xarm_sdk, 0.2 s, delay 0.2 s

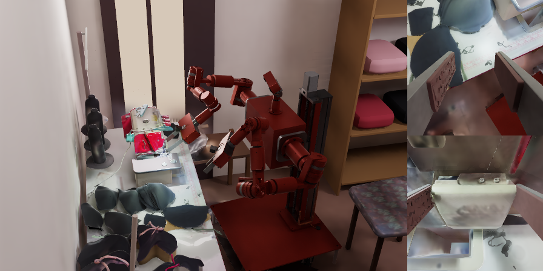R 563 -115 105, 78 -11 -62, -14 -99 0, 75. L 488 242 201, 47 -32 -82, -56 -83 1, 39. Base. Head -12 31. Camera 1093 1870 1521, -28 -78 -55, -94 34 0
right.set_servo_cartesian([563.3, -115.3, 105.0, -179.8, -52.0, -8.2])
right.set_gripper_position(677)
left.set_servo_cartesian([488.0, 242.4, 201.0, 179.6, -34.9, -33.6])
left.set_gripper_position(349)
base.move(0.0, 0.0, 0.0)
head.move(-11.5, 31.4)

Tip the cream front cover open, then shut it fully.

right.set_servo_cartesian([547.9, -113.9, 104.2, -179.8, -58.6, -8.3])
right.set_gripper_position(580)
left.set_servo_cartesian([488.0, 242.3, 200.8, 179.6, -34.9, -33.6])
left.set_gripper_position(348)
base.move(0.0, 0.0, 0.1)
head.move(-11.3, 31.3)
